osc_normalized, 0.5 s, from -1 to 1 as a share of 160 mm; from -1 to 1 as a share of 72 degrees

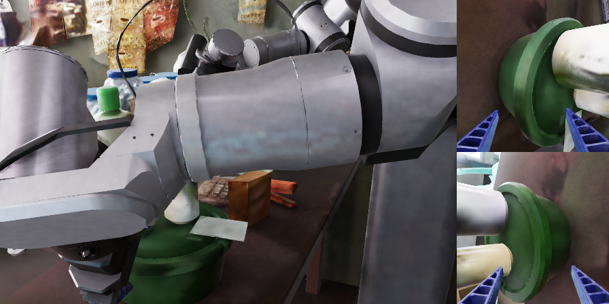R 309 167 101, -4 80 -60, 31 -56 -77, 73. L 248 374 96, 29 -64 -71, 12 -71 70, 74. Camera -48 745 385, 39 -86 -32, -91 -42 0

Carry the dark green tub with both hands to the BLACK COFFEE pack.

[-0.011, 0.181, -0.177, 0.001, -0.007, 0.008, -0.43, 0.048, -0.127, -0.167, 0.000, -0.001, 0.000, -0.42]
